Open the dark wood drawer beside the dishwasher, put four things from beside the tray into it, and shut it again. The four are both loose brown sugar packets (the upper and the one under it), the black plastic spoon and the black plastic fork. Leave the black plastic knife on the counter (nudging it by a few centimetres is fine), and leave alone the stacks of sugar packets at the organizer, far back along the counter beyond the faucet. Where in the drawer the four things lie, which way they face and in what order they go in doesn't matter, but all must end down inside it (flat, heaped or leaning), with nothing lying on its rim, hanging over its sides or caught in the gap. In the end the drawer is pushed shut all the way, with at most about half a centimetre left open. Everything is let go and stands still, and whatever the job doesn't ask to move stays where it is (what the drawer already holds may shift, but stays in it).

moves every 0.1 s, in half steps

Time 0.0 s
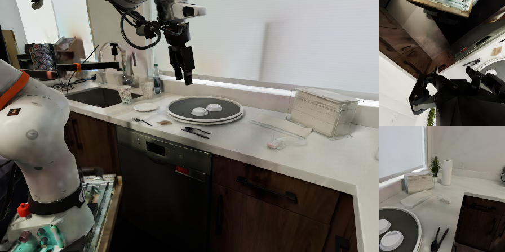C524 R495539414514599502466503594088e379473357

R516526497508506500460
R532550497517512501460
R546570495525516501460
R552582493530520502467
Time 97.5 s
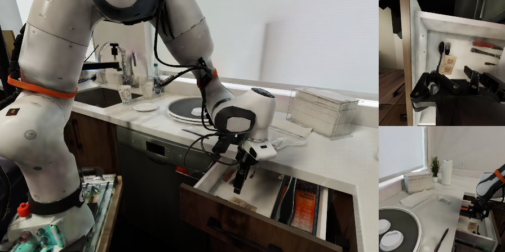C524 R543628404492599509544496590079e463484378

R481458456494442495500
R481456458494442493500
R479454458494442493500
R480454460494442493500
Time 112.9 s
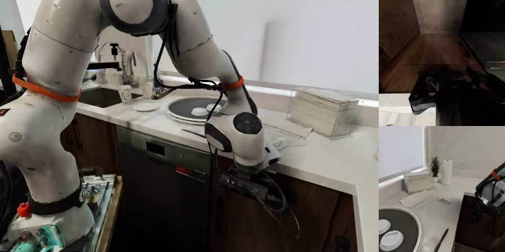C524 R554633405522591536415499553087e469488374

hold
hold
hold
hold
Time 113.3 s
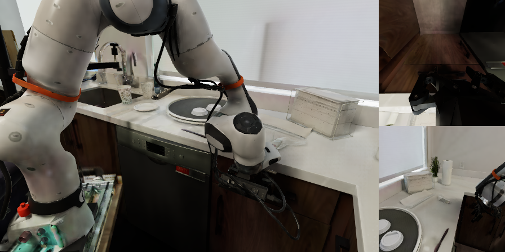C524 R554633405522591536415499553087e469488374

done
